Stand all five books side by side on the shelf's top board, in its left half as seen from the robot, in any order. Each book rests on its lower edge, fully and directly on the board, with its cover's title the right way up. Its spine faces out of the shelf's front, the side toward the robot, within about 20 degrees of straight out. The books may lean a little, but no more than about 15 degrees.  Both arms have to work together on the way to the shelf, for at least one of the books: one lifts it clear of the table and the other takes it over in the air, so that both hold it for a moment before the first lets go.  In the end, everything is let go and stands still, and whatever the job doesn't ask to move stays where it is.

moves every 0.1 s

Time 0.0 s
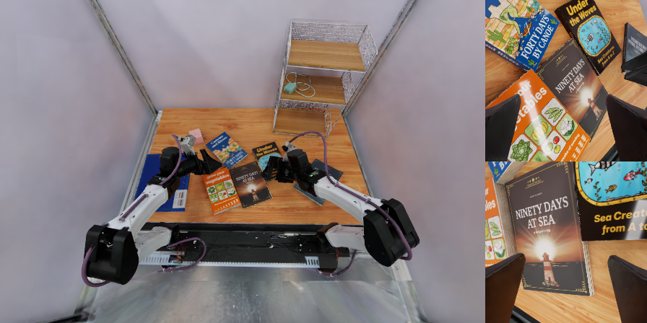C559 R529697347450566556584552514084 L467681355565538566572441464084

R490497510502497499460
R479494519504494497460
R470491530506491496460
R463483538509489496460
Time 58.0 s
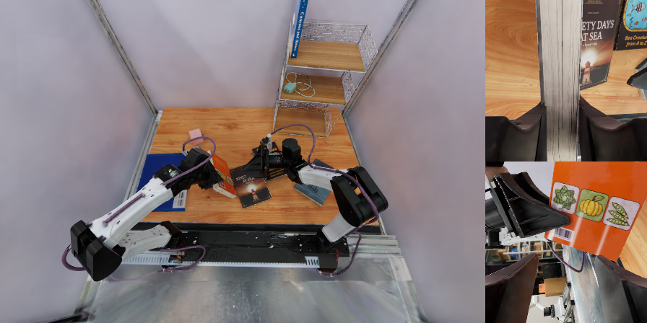C559 R501674340401514509515598510058 L474682335533580550581449528021

R547458509520526513500 L541454530520523466490
R547460507520525513500 L542451530521523465490
R548462507519525512500 L542449530522524465490
R549463507519525512500 L542449529522524465490
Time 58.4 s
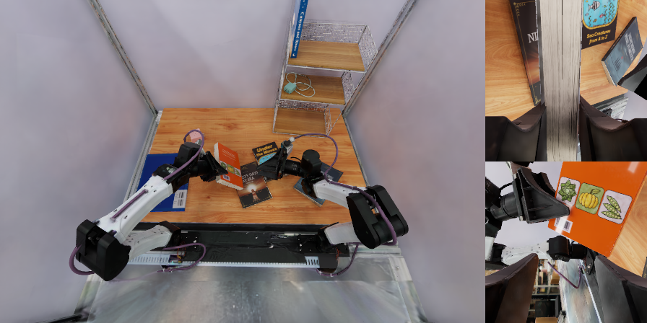C559 R513671341405507530512598515058 L478680342553568550571432517021

R549463505519525511500 L541447527523525465490
R550463504519526511500 L539444526524525465490
R548464503519525510500 L538441524525525464490
R547465502518524510500 L536438522526525464490
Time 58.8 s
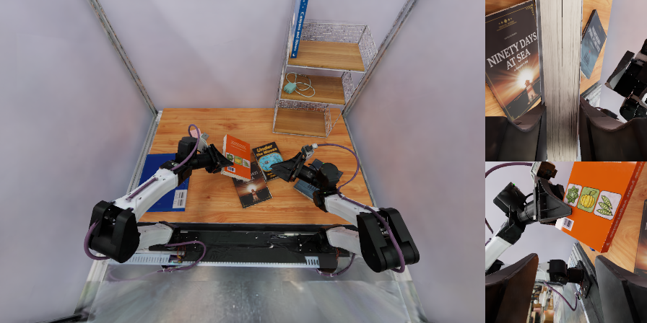C559 R529668342417496555511597523058 L486678352575547546552415503021

R537468502516519508500 L534437520526525464490
R528471501514514507500 L532436517526525464490
R511472504512508505500 L530435515526525464490
R501474507510505504500 L526434511526524466490
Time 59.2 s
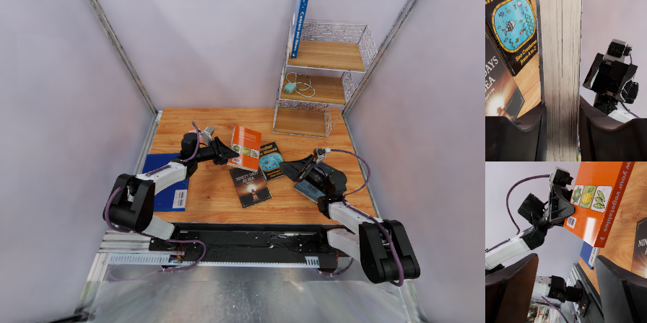C559 R536665343424490565510596526058 L493676361588526540531405493021

R498476507509503503500 L520435504525521472490
R494476509509502502500 L516433500526518476490
R492472511510502502500 L512431498526516480490
R491468512512501502500 L511435498526514482490
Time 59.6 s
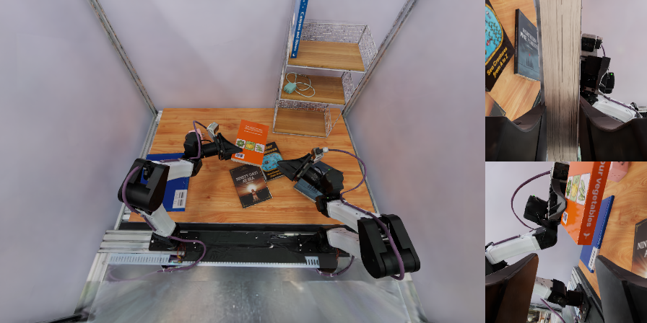C559 R534666345426491566510597524058 L498671365595504531509402485021

R492468511512502502500 L509445498523512485490
R495470510512502502500 L507453497520511487490
R495470509512502502500 L506457497518510488490
R495470509512502502500 L506457496518509489490
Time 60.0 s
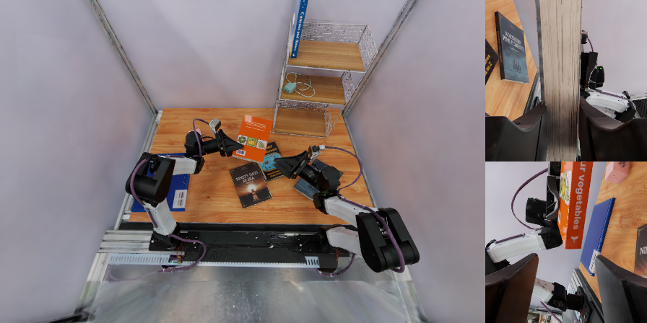C559 R531666348426492567511597523058 L500667366597494525499402480021

R495469509513501502500 L505458497518508490490
R497468507513501502500 L504459496517506491490
R499468505513501502500 L504462495516505493490
R500468503513501502500 L503464494515505494490
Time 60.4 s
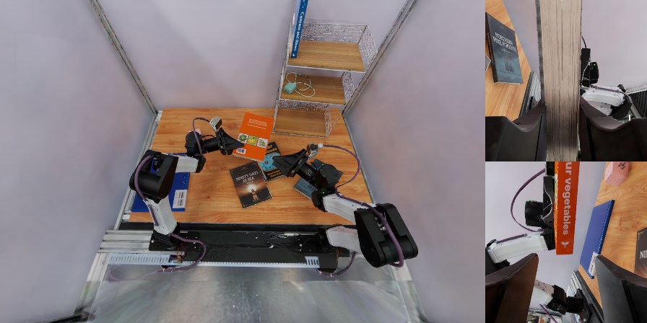C559 R530666349426492567511597523058 L500665366597489522495403477021

R500469501513501503500 L503467495515504495490
R500469501513501503500 L503468495514504495490
R500469501512501503500 L503469496514503495490
R501472501511500502500 L502472496513503496490
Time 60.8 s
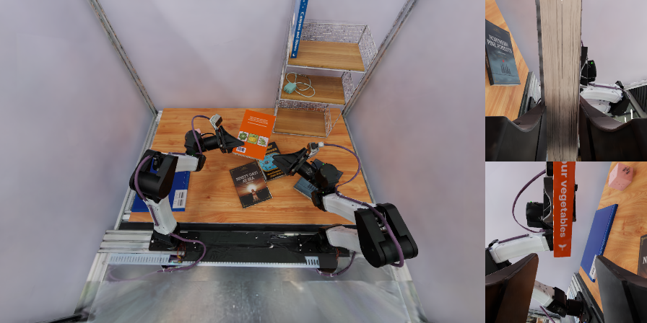C559 R530663350427489567510596527058 L501661367597486520492404472021

R501478499509500502500 L502479495510502497490
R501486498506500501500 L501488495506501498490
R501495498 L501493496
L500495498
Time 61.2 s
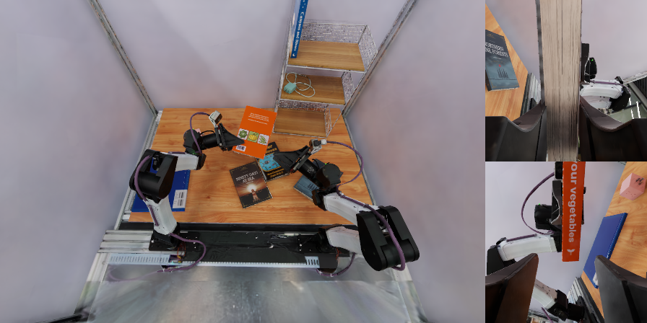C559 R530657350427482566509593535058 L501658366597483517489407465021

R501503500 L500496499
R500504500 L500497500
R500504500 L500497500
R500504500 L500498500
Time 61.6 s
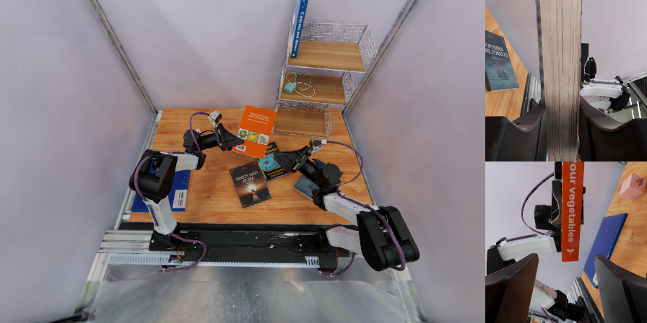C559 R530657350427482566509593535058 L501657366597482517489407465021

R500504500
R500504500
R500503500 L500502501
R500503500 L500502502
R500503500 L500503502
R500503500 L500502502
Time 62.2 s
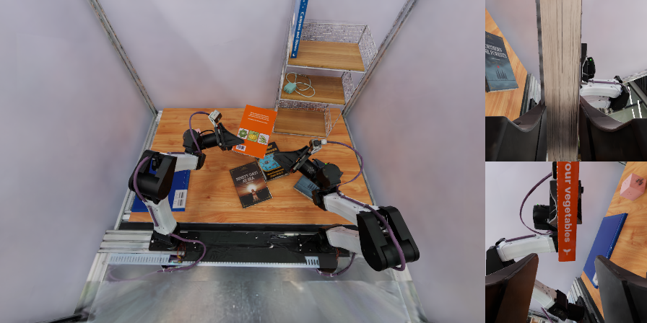C559 R530657350427482566509593535058 L501656366597482517489407464021

R500503500 L500502501
R500503500 L500502501
R500502500
hold
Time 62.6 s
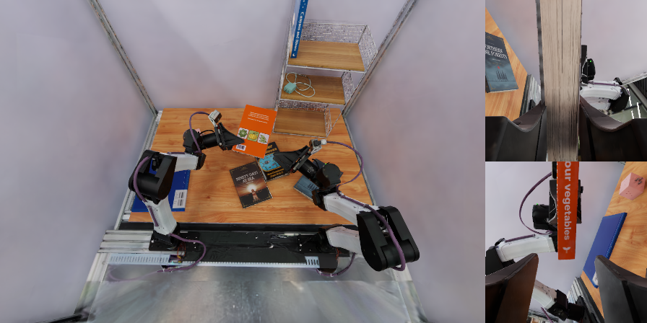C559 R530658350427483566509594534058 L501656366597482518489407465021

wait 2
R490498508
R479496516500500501500
R471493523
R469489528
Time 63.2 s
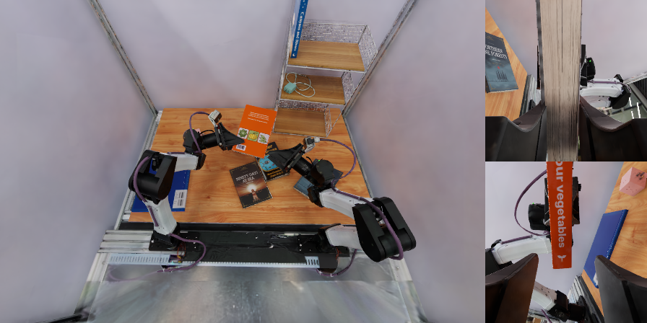C559 R524659353425485564509594532058 L501656366597482518489407465021

R476486527503503501500
R480486526503504501500
R487491519502503501500
R491494514501503501500
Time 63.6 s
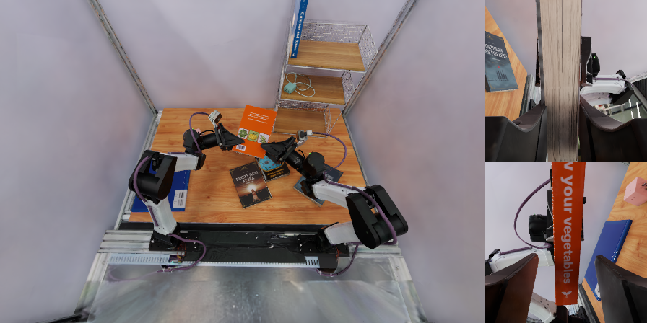C559 R518656359426483565509594534058 L501657366597482518489407465021

R496496508
R497495506
R497494505501501501460
R496494504501500501460
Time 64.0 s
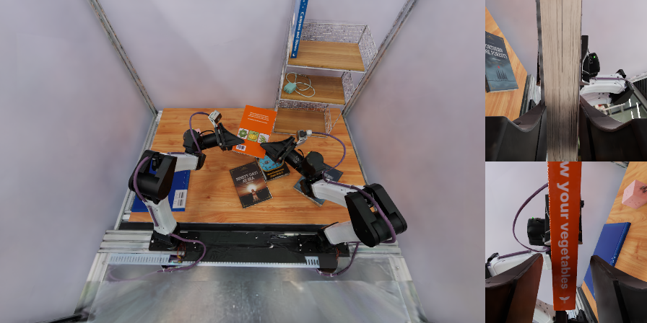C559 R518656360427483566509594533035 L501657366597482518489407466021

R496495503501500501460
R497497502501500500479
R498497501501500500480
R498497500501500500480
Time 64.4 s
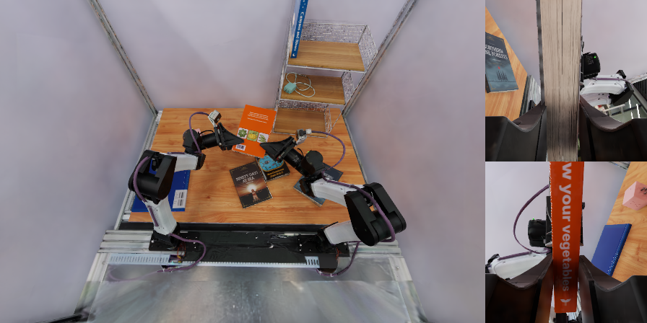C559 R518656361427483566509594533021 L500657366597482519489407466021

R499497500501500500480
R499498500
R499498500 L501500498
R499498500 L501500498
R499498500 L501500498
R499498500 L501501498500501500540
R499498500 L501500498500501500540
R499498499 L501500498500501500537
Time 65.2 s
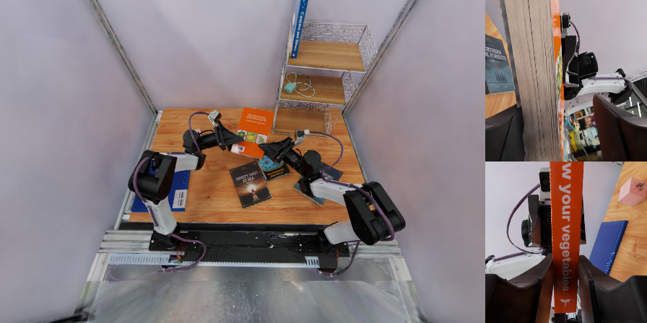C559 R516658361427487567511595530021 L501656366597481518489407464058

R502490499504500502490 L500504500498501501505
R504487499505500503490 L499505501
R504487499505500503490 L499505501
R503487499505500503490 L499504501
R509487497505500502490 L493505503497501501500
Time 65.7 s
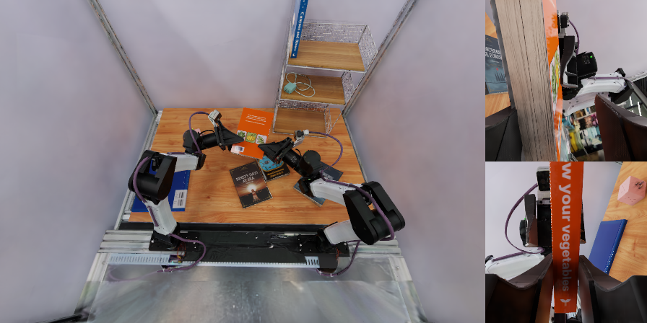C559 R516658361427487567510595530021 L501655366597481518488408464060

R514488495505500502490 L488504504496501501500
R522484493505503499490 L476504507493501502500
R529479491506506496490 L464504512491500502500
R529471490507510490490 L457503514490501502500
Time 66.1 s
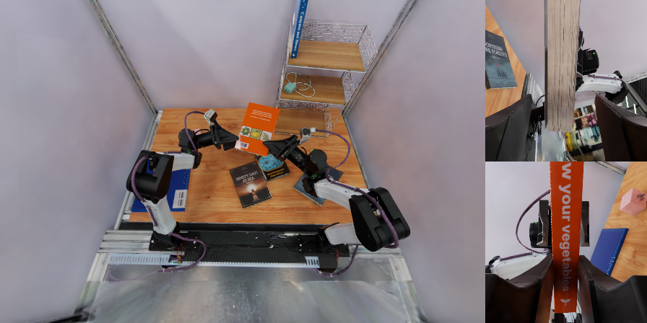C559 R522651361429482568512592537021 L494656368597483519490406468060

R527472492506514485490 L456502512490502501500
R524479499504517481490 L465501508491503501500
R523482508502520479490 L473501506493503501500
R524483513501522478490 L485503504495503501500
